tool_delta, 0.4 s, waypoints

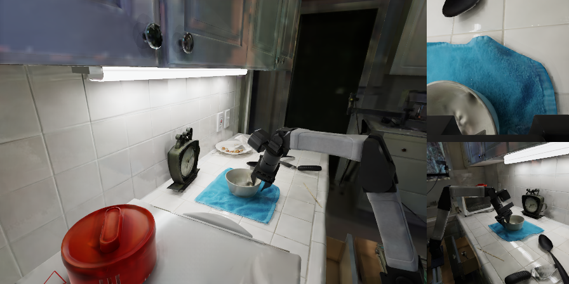R 187 440 699, -1 86 51, 87 26 -41, 30. Camera 679, 1 34 94, 100 -3 0

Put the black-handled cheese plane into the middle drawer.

R540506458508496529499
